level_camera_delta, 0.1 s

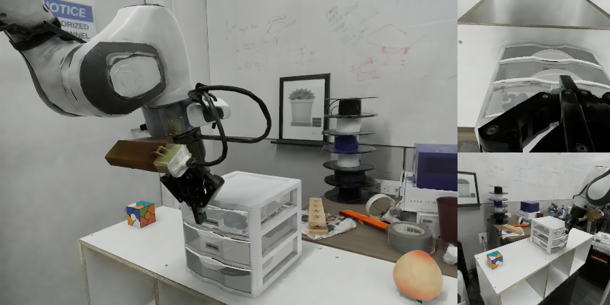R -61 208 532, 14 97 21, -82 0 57, 0. Camera 357, -1 18 98, 100 5 0

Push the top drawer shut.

R500497498500500500499
